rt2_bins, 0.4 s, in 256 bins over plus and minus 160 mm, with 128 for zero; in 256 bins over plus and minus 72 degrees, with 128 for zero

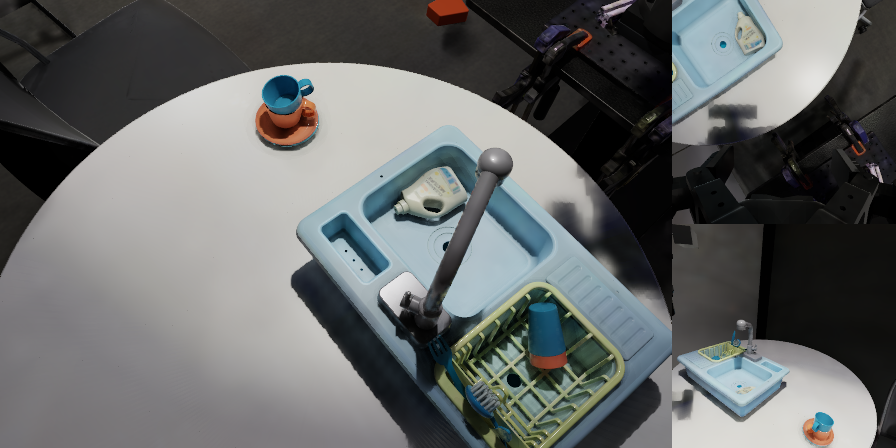R 347 7 351, 8 -4 -100, -63 -77 -2, 85. Camera 925 178 753, -30 -34 -89, -75 67 0

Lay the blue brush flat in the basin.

0 179 186 83 113 105 159 0
